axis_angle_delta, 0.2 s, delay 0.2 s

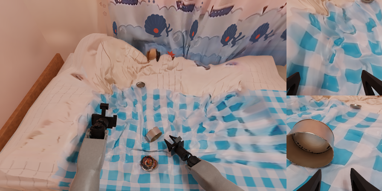R 529 -104 65, 80 55 -25, 57 -82 0, 41. L 598 282 235, 78 7 -62, -2 -99 -13, 89. Base. Camera 158 61 971, 63 0 -77, 0 -100 0

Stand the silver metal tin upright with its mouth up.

right position: 2.4 2.1 -0.3; rotation: -0.18 -0.29 -0.94 1.2; gripper: 4.1
left position: 0.0 0.0 0.0
base: 0.0 0.0 0.0
